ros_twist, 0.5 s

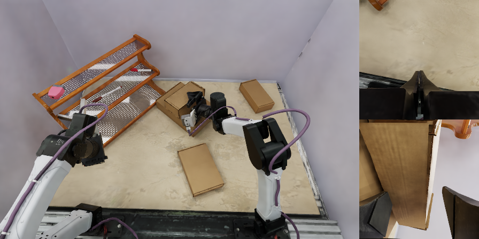R 533 -40 105, 54 78 -32, 23 24 94, 75. L 199 287 165, 42 7 -91, 29 -96 6, 0. Camera -89 -3 856, 56 1 -83, 3 -100 0

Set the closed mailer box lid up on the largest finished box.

right_twist: {linear: {x: -0.046, y: -0.048, z: 0.001}, angular: {x: 0.00, y: 0.00, z: 0.01}}
right_gripper: {position: 0.076}
left_twist: {linear: {x: 0.000, y: 0.000, z: 0.000}, angular: {x: 0.00, y: 0.00, z: 0.00}}
left_gripper: {position: 0.000}
